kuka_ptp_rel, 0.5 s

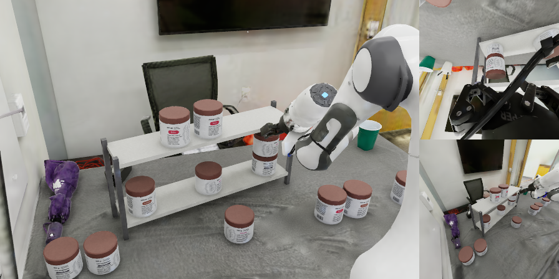R joints -18 22 2 -121 -45 191 35, 720 -104 266, 71 -6 -70, 9 100 0, 88. Camera -259 433 843, 84 -26 -48, -29 -96 0

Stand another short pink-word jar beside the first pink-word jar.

PTP_REL {A1 7.31, A2 10.15, A3 -7.30, A4 7.10, A5 4.52, A6 3.81, A7 -0.98}
GRIP(86.2)
